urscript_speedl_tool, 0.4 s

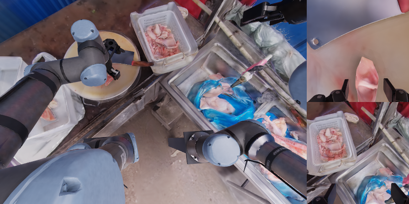R 314 321 330, -3 87 48, 100 0 7, 87. L -198 668 316, 0 100 0, 87 0 -49, 59. Camera 804, 4 97 25, 100 -4 0

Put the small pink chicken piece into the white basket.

speedl(in_tool([0.000, 0.000, 0.000, 0.00, 0.00, 0.00]), a=5) # right
rq_move(1) # right
speedl(in_tool([0.000, -0.001, 0.002, 0.00, 0.00, -0.01]), a=5) # left
rq_move(246) # left
